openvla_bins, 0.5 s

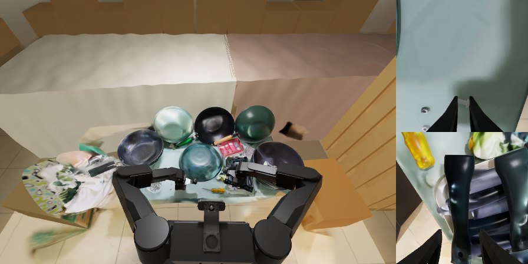R 252 317 1141, 0 64 77, 34 -72 60, 42. L -109 370 1200, 2 64 77, -1 77 -64, 13. Camera 1171, -1 -64 -77

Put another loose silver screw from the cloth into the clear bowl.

128 128 128 128 128 128 108 106 105 102 127 128 127 0
